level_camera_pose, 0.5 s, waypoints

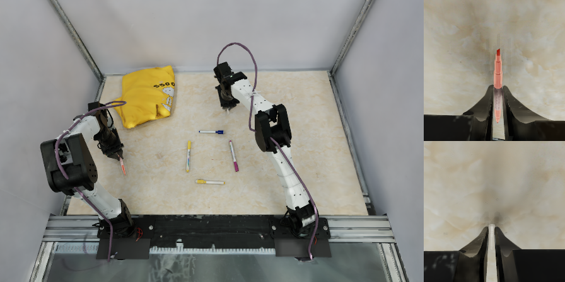R 21 914 703, -9 90 43, 98 0 20, 7. L -422 906 467, -5 99 14, 92 -1 40, 8. Camera 941, -4 86 50, 100 5 0
R505728426491590543598500520007 L394726367495599514592499540008

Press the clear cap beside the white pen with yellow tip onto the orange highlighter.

R501717418473588538594516529000 L414716364505597523589485543000
